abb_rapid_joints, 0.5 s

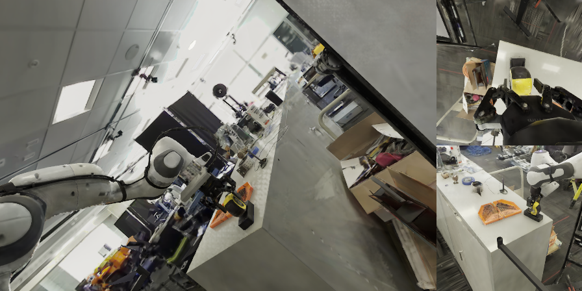R joints 11 11 10 -110 -3 121 -18, 561 213 80, 1 0 -100, -63 78 -1, 75. Camera 228 -517 317, 55 83 -7, 52 -41 -75
MoveAbsJ [11.0,10.8,10.3,-110.2,-2.5,120.9,-18.3], vmax, fine, tool0;
g_MoveTo 74.6;

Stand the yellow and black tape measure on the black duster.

MoveAbsJ [11.3,11.4,10.3,-109.2,-2.8,119.9,-18.0], vmax, fine, tool0;
